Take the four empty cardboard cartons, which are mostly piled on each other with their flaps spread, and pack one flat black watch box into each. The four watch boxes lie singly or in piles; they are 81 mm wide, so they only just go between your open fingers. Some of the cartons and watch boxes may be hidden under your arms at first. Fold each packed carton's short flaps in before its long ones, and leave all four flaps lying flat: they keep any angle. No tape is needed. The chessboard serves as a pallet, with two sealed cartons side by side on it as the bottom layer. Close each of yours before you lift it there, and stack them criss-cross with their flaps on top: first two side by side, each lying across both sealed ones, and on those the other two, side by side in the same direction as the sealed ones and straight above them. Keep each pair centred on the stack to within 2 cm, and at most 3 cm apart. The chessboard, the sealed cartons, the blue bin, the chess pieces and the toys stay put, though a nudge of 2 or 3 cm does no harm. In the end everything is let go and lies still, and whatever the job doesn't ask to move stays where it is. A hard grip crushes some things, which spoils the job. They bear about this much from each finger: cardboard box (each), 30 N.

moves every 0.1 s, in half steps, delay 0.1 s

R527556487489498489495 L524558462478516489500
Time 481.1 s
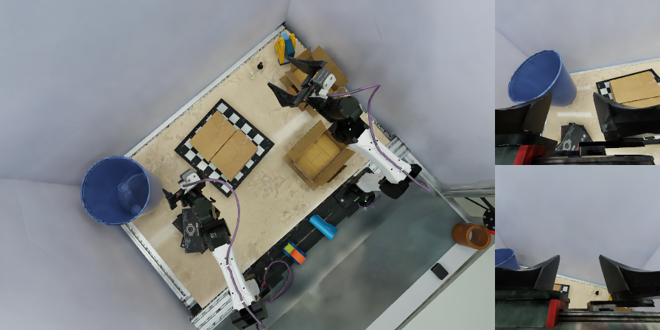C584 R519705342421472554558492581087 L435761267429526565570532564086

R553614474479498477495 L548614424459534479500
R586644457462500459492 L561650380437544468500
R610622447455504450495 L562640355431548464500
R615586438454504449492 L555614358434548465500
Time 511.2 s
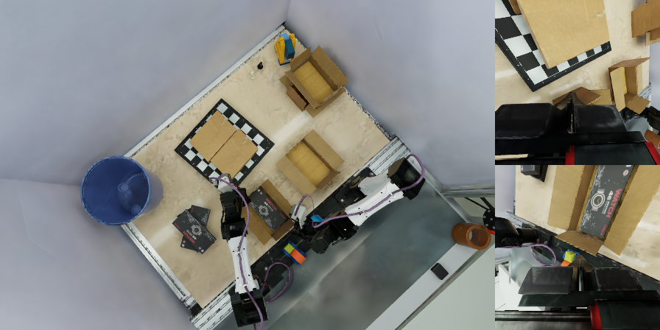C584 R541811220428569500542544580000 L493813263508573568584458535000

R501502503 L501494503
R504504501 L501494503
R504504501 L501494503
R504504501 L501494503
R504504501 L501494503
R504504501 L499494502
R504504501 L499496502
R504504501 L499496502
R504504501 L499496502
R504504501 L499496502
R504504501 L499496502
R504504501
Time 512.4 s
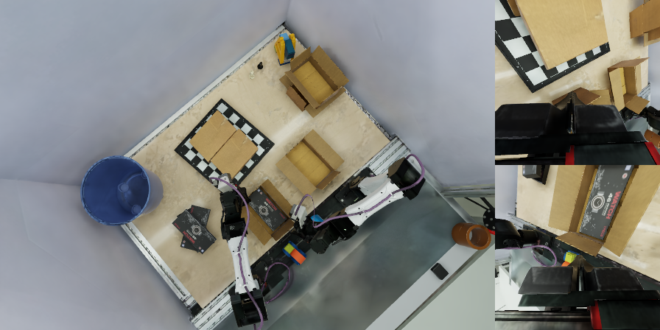C584 R541810220427569500542544580000 L493813263508572569584458534000

R502502501
hold
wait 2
R475506497496494500500 L514506471502498501500
R450514495495490502500 L527512444502496501500
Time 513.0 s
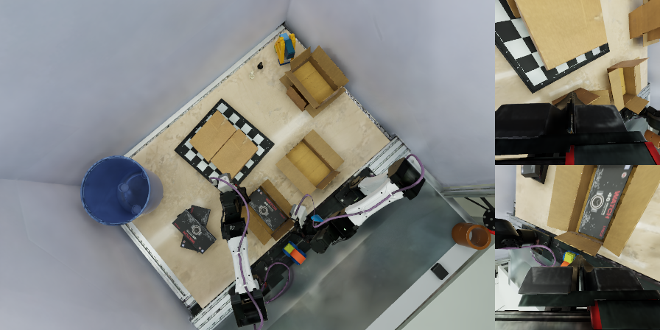C584 R541811220428569500542543580000 L493812263508572569584458534000

R436520515497490503500 L542518426504496501500
R433528538499490502500 L548524429
R443532546500494504500 L548538446503498503500
R448536544500496504500 L540554458501498503500
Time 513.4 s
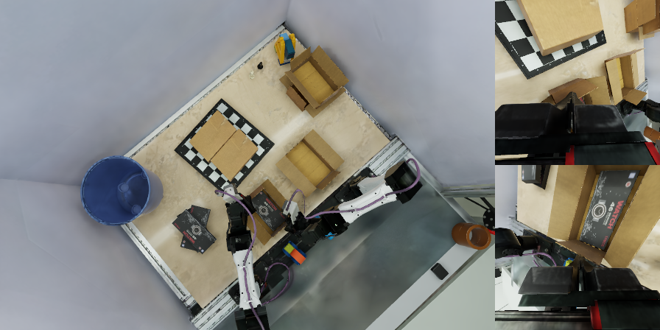C584 R533814224427569498541546579000 L500811254508569572584456532000

R465546527503498503500 L525566469499500502500
R479550515504500501500 L514568482497500501500
R491544505 L502558490497500503500
R494536504502500501500 L501556492
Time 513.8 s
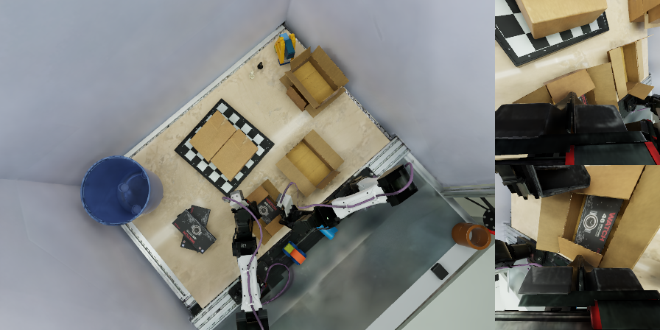C584 R529820229427569499542546578000 L504818249509569572584456531000

R508530507506496491500 L504556474485502500500
R521532513511494483500 L506556457476502501500
R535492525511490478500 L510510433472506500500
R545450537512486475500 L511472408468512498500
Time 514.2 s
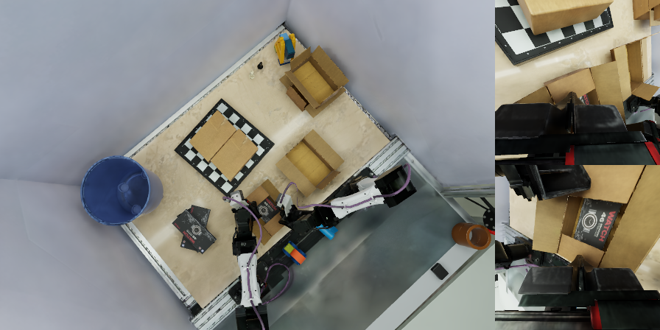C584 R529822229427568499542546579000 L504822248510571570584456532000

R566436567509482478500 L502452376476518495500
R569426586502480490500 L496446359488522493500
R562430602496482505500 L481474344492520493500
R558444609497482512500 L479498337490522492500
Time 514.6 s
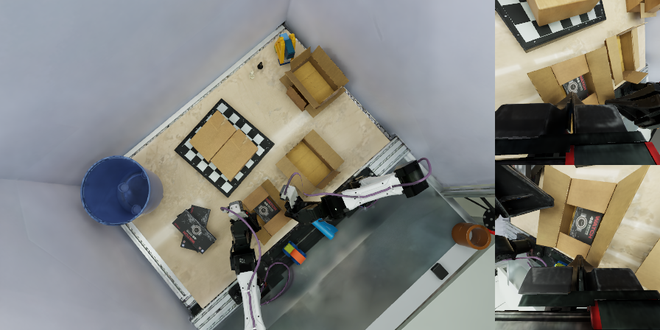C584 R535811240429570497540545580000 L503808236513570570585455528000

R536494592499488514500 L470530370497514497500
R514534572500492517500 L461546403504508501500
R502580533501496509500 L481588449502502501500
R489592506500498506500 L499616482496498499500
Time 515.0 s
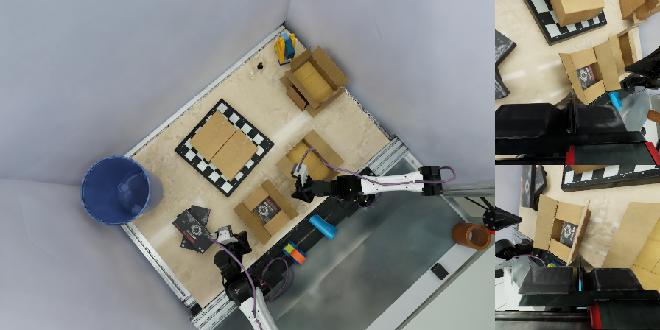C584 R541810257424565498539549578000 L493805219508564576585456529000

R488566491501496503500 L525612491490506494500
R494548487501494498500 L530588488488508491500
R492514488 L514546493493504495500
R488502491500496504500 L507534492493502497500
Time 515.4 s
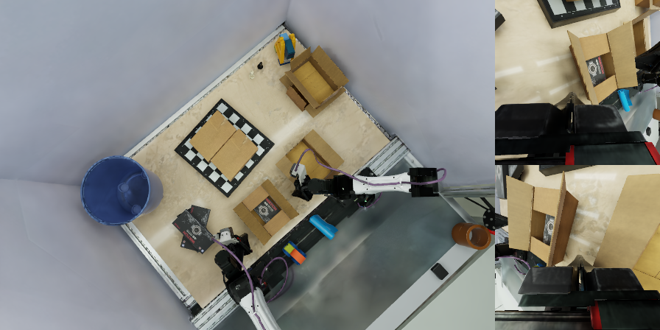C584 R543823258427568498541547578000 L495819217511567574584454528000

R490498492 L507528492493502497500
R492500493 L507528492493502497500
R496502494 L507528492493502497500
R495502496 L508528490493502497500
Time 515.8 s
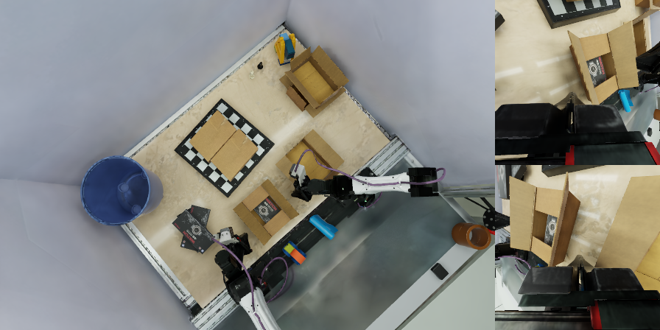C584 R543823257426567497540547578000 L495819217511566574585455528000

R497502497 L508526490493500497500
R497502497 L505516493
L501508498
hold
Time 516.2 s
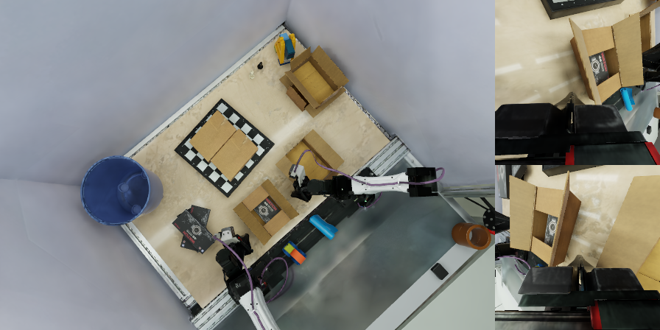C584 R542823257426567497540547579000 L496823216513568572584454529000

hold
hold
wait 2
R484498498500502504500 L502504512500498500500
R467496496499506508500 L504510523502494501500
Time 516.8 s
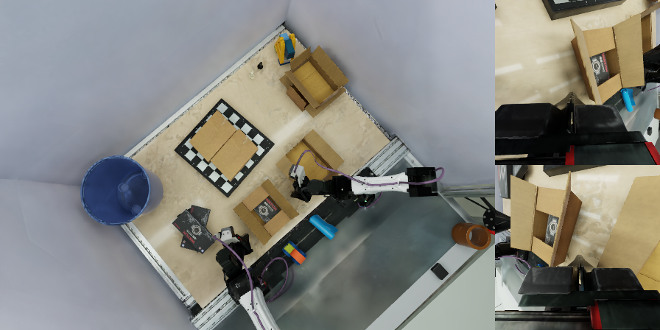C584 R542823256426567496539548579000 L496823216512568572584455529000

R465498490500504506500 L513506527
R467496487500506504500 L516500526
R478492489500506500500 L512492518502496501500
R488492493500506496500 L510494508498496499500
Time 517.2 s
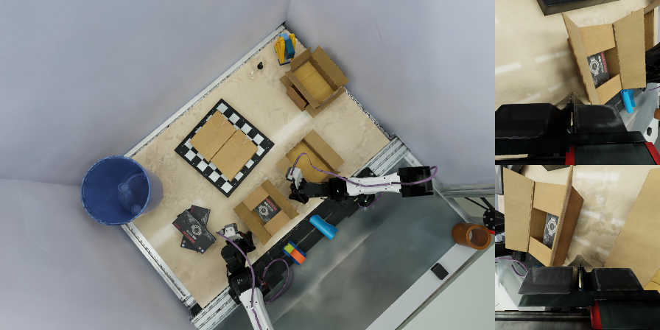C584 R540827254427568496539546580000 L499825219513569571584454529000

R487468499500508496500 L506484502494494498500
R488452502500510494500 L504472501494492500500
R473436491501510498500 L507446525499488502500
R460426482499510502500 L510422549509486504500
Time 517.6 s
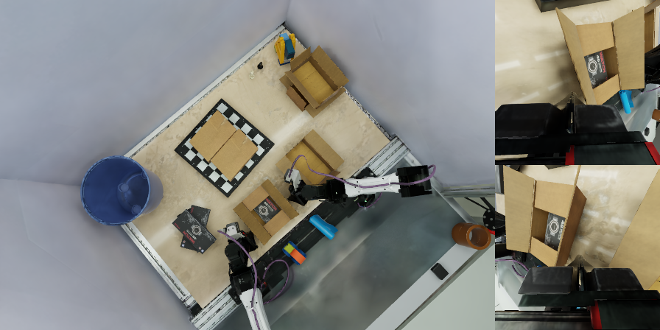C584 R539824253429570497540545580000 L501824219512571570583454531000

R439424469498510510500 L525418568516488504500
R422430463497510514500 L532428575516488502500
R418460457495510513500 L541460575515490500500
R417480454495508513500 L548482573515492500500
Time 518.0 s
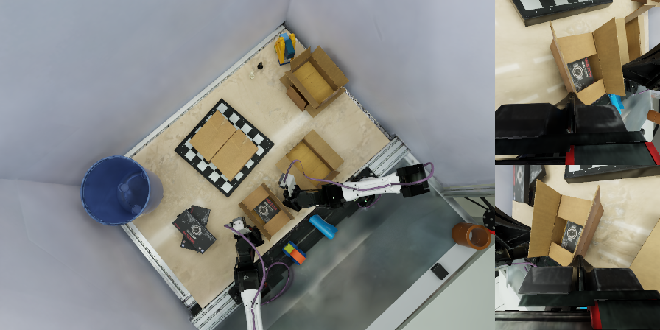C584 R531815247426567496538546580000 L508817226512569571584455530000

R435506463496506511500 L541502559513496499500
R451520472496504509500 L535514546513500499500
R467516485497504507500 L515518527511498500500
R479510494497504507500 L506518513506500500500
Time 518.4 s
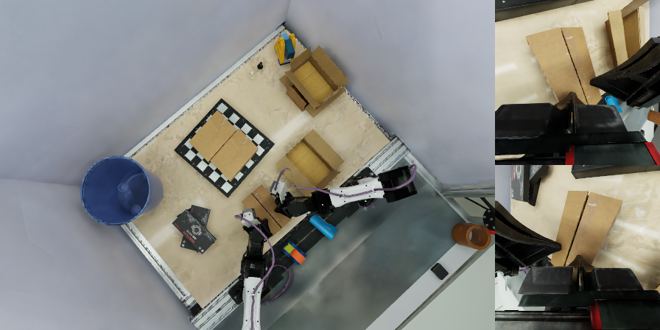C584 R524821241427568495538546580000 L516821232515570570584454528000

R487510499498504506500 L501516507
R494516504 L497524501
R507522505500504494500 L499526487493504501500
R521526506501502486500 L501530470484508502500
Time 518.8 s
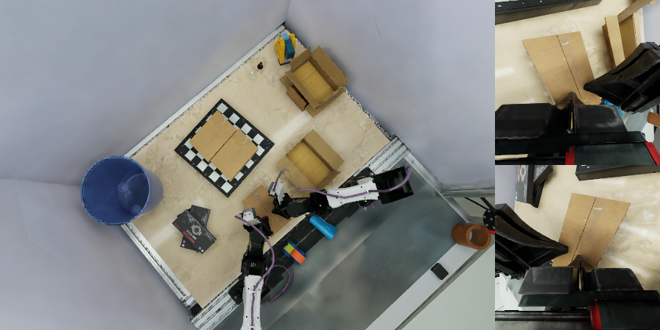C584 R522821240424565495536549580000 L517822234515566574584452525000

R529502514497504486500 L480508464480496503500
R533478520489508489500 L458488460480486503500
R523456535466526504525 L441482470488454493520
R503434546444544523525 L429476489501426486520
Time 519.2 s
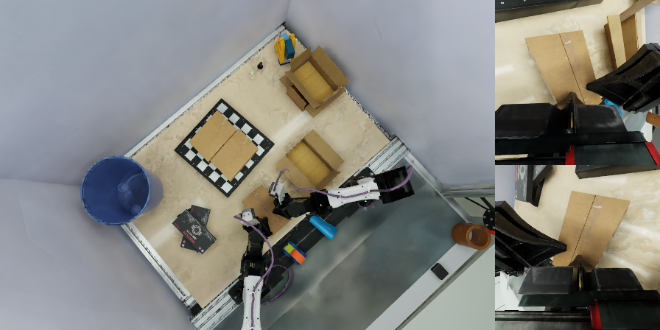C584 R523820240425565493536550579002 L515821232513568572583452530001

R500448558442552526538 L438470503511416483536
R497460555447550524519 L438476503512414481520
R496468537463536517519 L451484500509428484526
R495474528473526513507 L460486499508440486513
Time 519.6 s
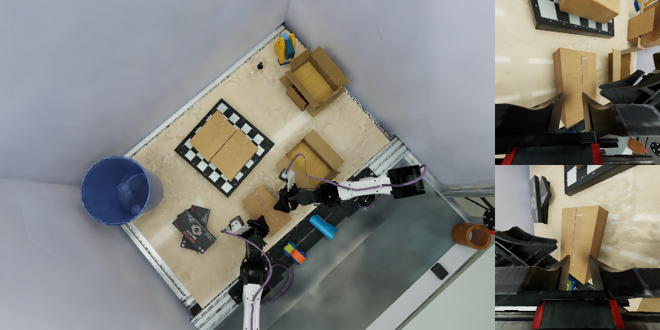C584 R526817248419559498547567557042 L507817232493565576564444553040

R493478517486514509505 L477490499506462491513
R497484514493508506500 L488492497503478497505
R496484509496506505500 L493494497502488501500
R496484509496504505500 L491496496499492502500
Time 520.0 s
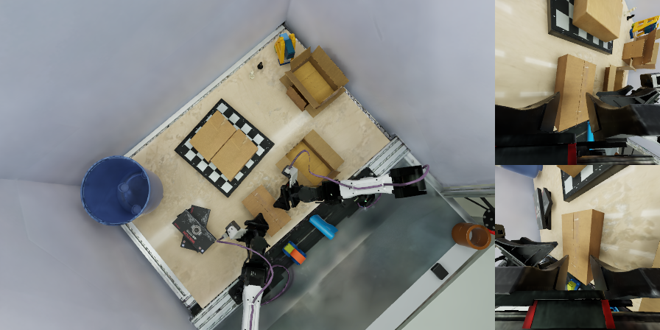C584 R526816250418557499549571550047 L506816233484563576551439561054

R496484509496504505500 L489496496499494502500
R496484509496504505500 L489496496499494502500
R496484509496506505500 L489496496
R496484509496506505500 L491496496
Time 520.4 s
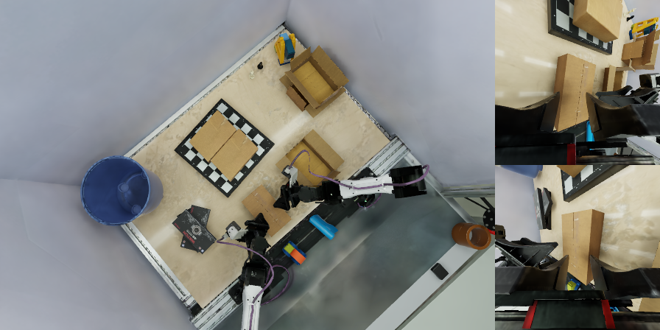C584 R526816250418557499549572550047 L506816233484563576550439561054

R497486507497504503500 L490496498
R498490506 L492496499
L496496500
L497496501
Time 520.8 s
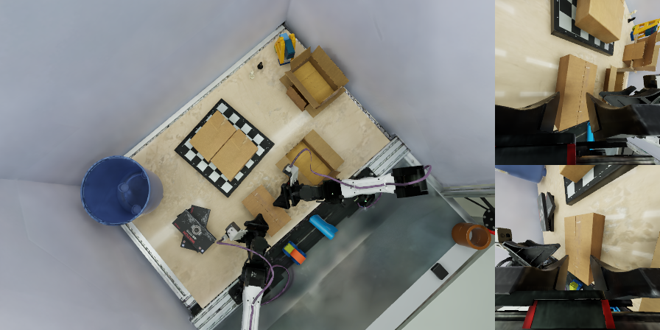C584 R526814252417555500548573548047 L505816232482563575550440562054

L499494504
L500494504
L500494504
L500494504
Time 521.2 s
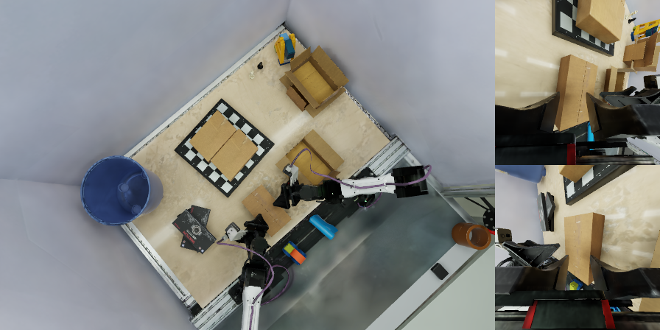C584 R526814252417555500549573548047 L505816232482563575550440563054

L500494504
R496496499 L500494504
R496494499 L500494504
R494494498 L501496503
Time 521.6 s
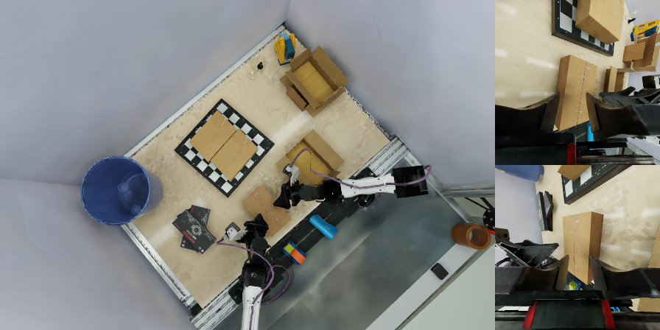C584 R526815252417556500550573548047 L505816232482563575550440562054

R496494499
R496496499
hold
hold
